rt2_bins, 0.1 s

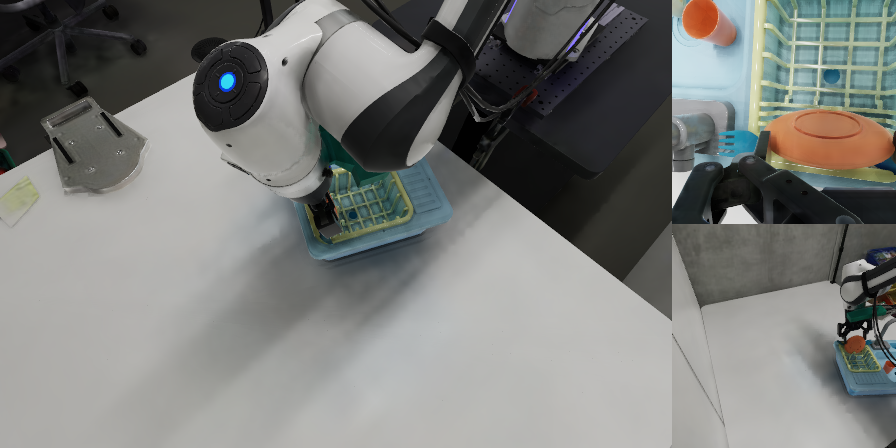R 612 -14 136, -34 -8 -94, 36 91 -20, 87. Camera 818 228 657, -32 -33 -89, -73 68 1

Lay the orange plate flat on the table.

0 128 128 134 128 128 128 40
